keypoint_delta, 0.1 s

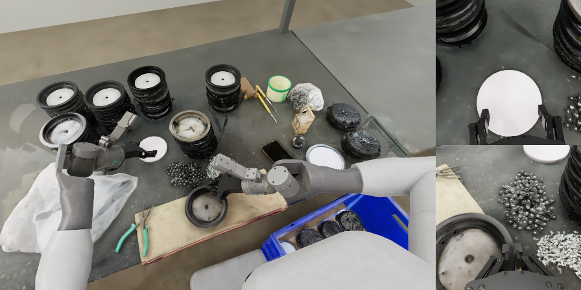R -25 677 272, -78 60 19, 24 0 97, 9. L -265 664 416, 31 73 61, 89 0 -45, 72. Camera 714, 0 84 54, 100 0 0

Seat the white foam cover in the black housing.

R501502500503502507498502490 L501500501500500500500501500
